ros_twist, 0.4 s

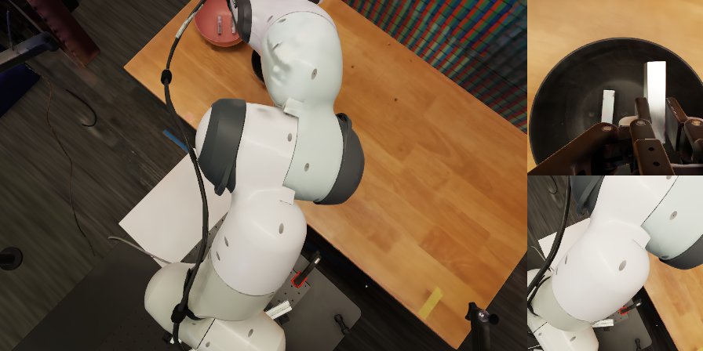R 515 370 115, -25 -7 -97, -32 95 1, 13. Camera 139 22 1006, 14 14 -98, 71 -71 0

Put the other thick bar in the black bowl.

twist: {linear: {x: 0.030, y: 0.003, z: -0.080}, angular: {x: -0.01, y: 0.01, z: -0.06}}
gripper: {position: 0.000}
